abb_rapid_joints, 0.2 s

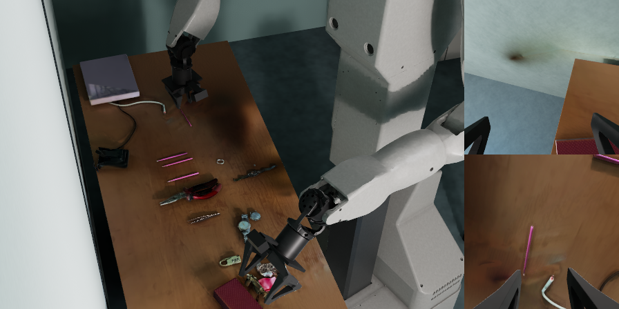R joints 5 -65 44 84 19 -10 43, 301 -497 102, 0 1 -100, 100 3 0, 41. L joints -6 8 -1 -97 0 40 0, 591 269 282, 77 5 -63, -3 -99 -12, 89. Torso joints -38. Base. Camera 1138 970 1544, -40 -58 -70, -82 57 0
T_ROB_R: MoveAbsJ [4.6,-64.9,43.7,84.3,19.3,-10.4,42.6], vmax, fine, tool0;
T_ROB_R: g_MoveTo 41.5;
T_ROB_L: MoveAbsJ [-6.0,7.6,-1.0,-96.8,0.5,40.2,0.2], vmax, fine, tool0;
T_ROB_L: g_MoveTo 88.9;
Set_torso [-37.7];
Set_base [0.0,0.0,0.0];

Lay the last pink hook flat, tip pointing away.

T_ROB_R: MoveAbsJ [8.2,-65.4,40.5,82.1,12.7,-13.1,39.5], vmax, fine, tool0;
T_ROB_R: g_MoveTo 42.4;
